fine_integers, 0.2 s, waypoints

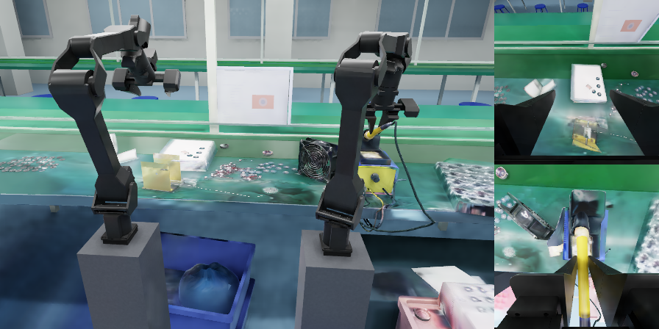R 299 -387 190, 30 1 -95, 4 -100 0, 14. L 352 261 273, 74 3 -67, 2 -100 -1, 86. Camera -655 -105 462, 92 8 -38, 8 -100 0
29854,-38730,19032,-31019,-639,-4746,1353,35178,26104,27316,-28500,-281,-12715,8600

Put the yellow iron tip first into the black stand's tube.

30197,-38742,18905,-30987,-670,-4868,0,35180,26106,27327,-28489,-300,-12737,8600
